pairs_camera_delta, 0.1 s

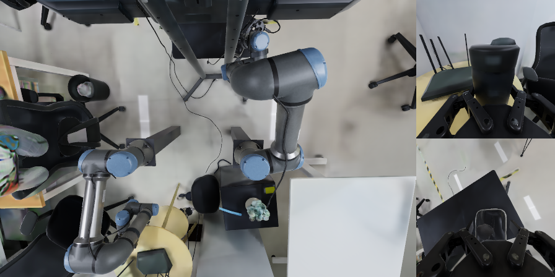R 190 -564 1061, -11 -48 87, 89 34 30, 88. L -542 738 1229, -11 90 43, -99 -14 4, 81. Camera 1840, -7 19 -98

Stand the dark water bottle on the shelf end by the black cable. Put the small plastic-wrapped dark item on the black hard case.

R: position x=-1 y=-2 z=+3 rotation rx=+0.1 ry=+0.0 rz=+0.1 grip=-40 | L: position x=+0 y=+0 z=+0 rotation rx=+0.2 ry=+0.0 rz=+0.0 grip=-40
